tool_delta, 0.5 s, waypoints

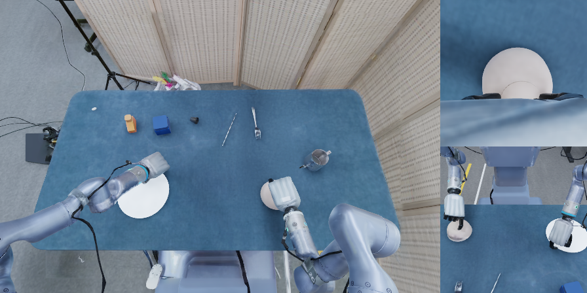R 215 786 130, 0 100 2, -35 -2 94, 47, tips -14 99 108, -31 142 133, -29 79 78, -42 81 65, -57 77 56. L -269 824 210, -27 92 -27, 67 38 64, 68, tips 14 79 128, 30 136 145, 31 72 91, 42 74 73, 59 72 65. Camera 849, 0 93 38, 100 1 0

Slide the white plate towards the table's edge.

R501497504502501500453t500500501i500500500 L493457519501500499501t500500500i500500500
